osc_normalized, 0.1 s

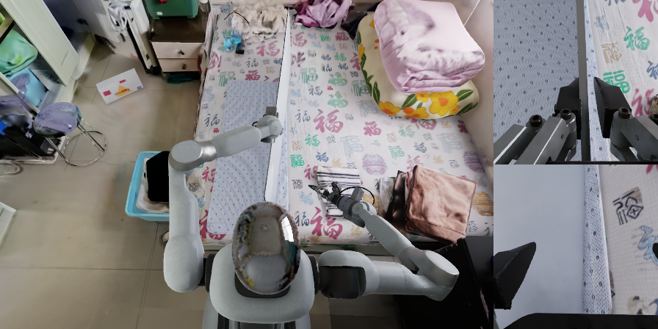R 475 -282 333, 61 56 -56, -9 -65 -75, 98. L 698 -74 525, 56 -16 -81, -14 -99 10, 15. Camera -112 26 1620, 49 3 -87, 3 -100 -1

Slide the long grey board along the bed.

[0.000, 0.000, 0.000, 0.000, 0.000, 0.000, -0.99, 0.022, 0.002, 0.000, 0.000, 0.000, 0.000, 0.71]
